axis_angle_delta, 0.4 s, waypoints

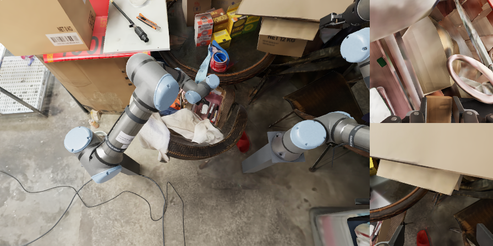R 371 -544 755, 46 -1 -89, -1 -100 1, 87. L 389 -21 148, 16 32 -93, 61 71 35, 35. Camera -247 24 1377, 35 1 -94, -2 -100 -2

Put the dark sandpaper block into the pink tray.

left position: -0.6 -0.1 0.8; gripper: 4.6
